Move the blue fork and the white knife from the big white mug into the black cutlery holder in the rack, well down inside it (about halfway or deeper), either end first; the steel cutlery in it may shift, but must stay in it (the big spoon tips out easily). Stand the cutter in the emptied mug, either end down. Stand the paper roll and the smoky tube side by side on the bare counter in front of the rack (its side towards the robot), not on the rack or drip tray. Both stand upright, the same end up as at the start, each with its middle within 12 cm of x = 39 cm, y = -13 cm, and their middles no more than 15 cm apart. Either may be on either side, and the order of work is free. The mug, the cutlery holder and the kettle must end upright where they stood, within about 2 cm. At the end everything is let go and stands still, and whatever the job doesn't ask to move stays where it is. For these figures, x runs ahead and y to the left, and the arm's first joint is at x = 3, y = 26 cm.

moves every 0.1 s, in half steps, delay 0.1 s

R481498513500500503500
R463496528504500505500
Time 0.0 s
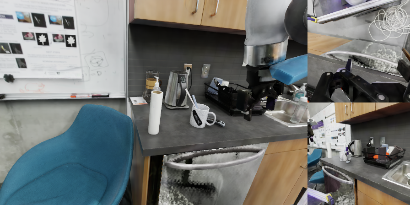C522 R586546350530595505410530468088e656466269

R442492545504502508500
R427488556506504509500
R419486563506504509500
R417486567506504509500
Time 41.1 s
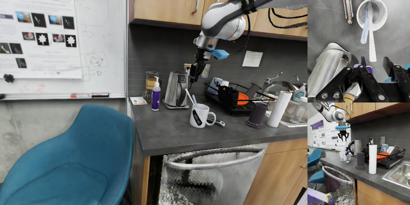C522 R557543441487599511439501421041e624458331

R476510500
R478510500
R480510498
R480510498
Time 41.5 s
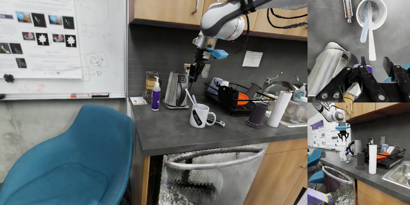C522 R556544441487599510439500421041e623458332

R480508498
R486506500
R492502501
hold
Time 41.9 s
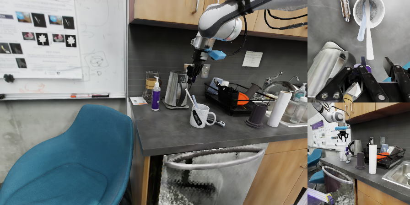C522 R553545441487599510438500421041e623459332

hold
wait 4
R497524500497498498500
R495548504493498493500
R491566506492498490500
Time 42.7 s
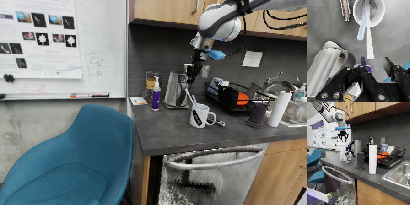C522 R553546441488599509438499421041e621459334

R489570509491498489500
R488562511494498488500
R489546512495498489500
R492534511497498491500
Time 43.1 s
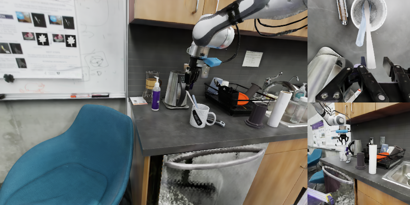C522 R552556441491600504439498421041e618462338

R494526508500498490500
R497522508500498490500
R498520506500498490500
R498520506499498492500
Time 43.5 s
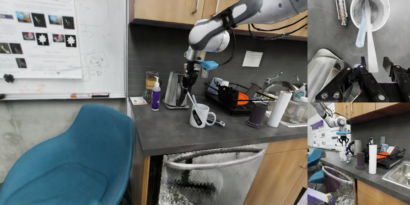C522 R551560442494600502439498421041e616463341

R497520508500498493500
R499518509500498493500
R500514507500498493500
R501508506502498494500
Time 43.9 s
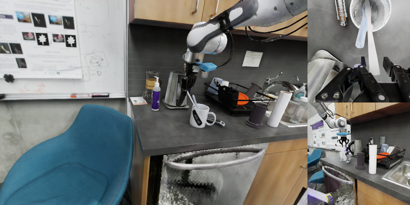C522 R551562442495600501439497421041e615465343

R502504504502498494500
R500500503502498494500
R500500503502498494500
hold
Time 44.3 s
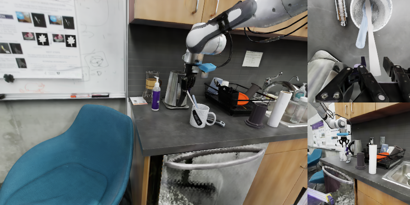C522 R551563442496600501439498421041e615465343

hold
hold
hold
hold
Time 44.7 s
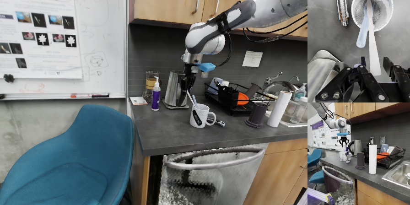C522 R551563443498600501440500420041e614465344

hold
hold
R501498498500500500460
R503500500500500500460
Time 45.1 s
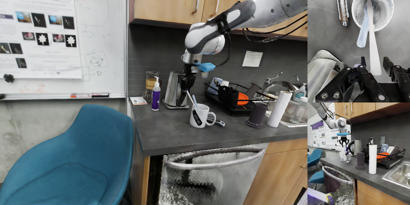C522 R551563443498600501440500420037e614465344

R501500498500500500463
R501500498500500500474
R501500498500500500483
R501500498500500500484
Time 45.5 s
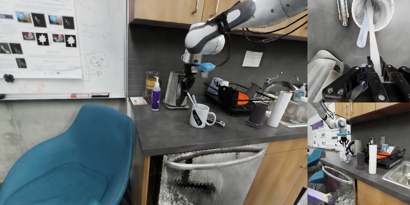C522 R551563443498600501440500420017e614465343

R501500498500500500484
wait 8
R504474498505502506490
R508448496511504512490
R512416494518504520490
R518392488523506526490
R520382482525506530490
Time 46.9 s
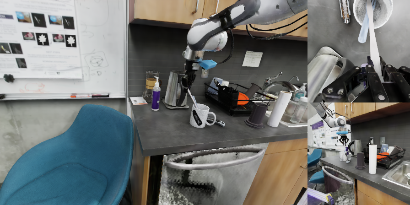C522 R551555444493600507439502421017e618462339

R522380476524506532490
R523384474524506532490
R523388477524504532490
R533396484524504532490
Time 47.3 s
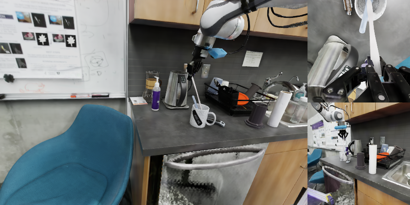C522 R553536442481596519435503424017e626457327

R543402491525502530490
R561420503523502523490
R576438514521502519490
R584458522520502514490
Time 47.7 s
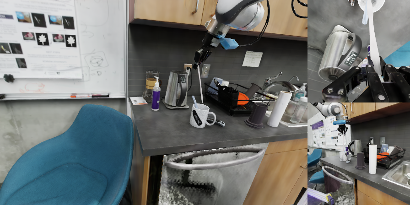C522 R560523442472591530432503427017e633454318

R587472529516502511490
R586478531516500509490
R585480532516500509490
R585478532516500509490
